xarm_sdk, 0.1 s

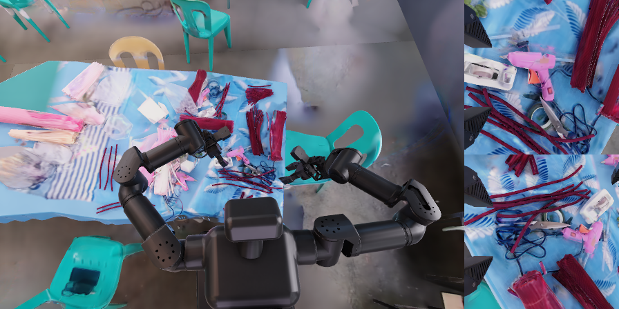R 338 -230 108, 16 46 -87, 77 -61 -18, 69. L 454 70 108, 5 -30 -95, -94 -33 5, 80. Camera -11 46 1232, 39 -2 -92, -7 -100 -1
right.set_servo_cartesian([338.3, -229.5, 107.9, -168.4, -26.8, 46.5])
right.set_gripper_position(541)
left.set_servo_cartesian([453.7, 69.9, 108.4, 177.0, -17.3, -70.1])
left.set_gripper_position(630)

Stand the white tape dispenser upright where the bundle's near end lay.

right.set_servo_cartesian([315.2, -213.8, 106.3, -170.9, -26.9, 53.4])
right.set_gripper_position(538)
left.set_servo_cartesian([454.7, 82.2, 106.6, 178.7, -15.5, -75.8])
left.set_gripper_position(631)
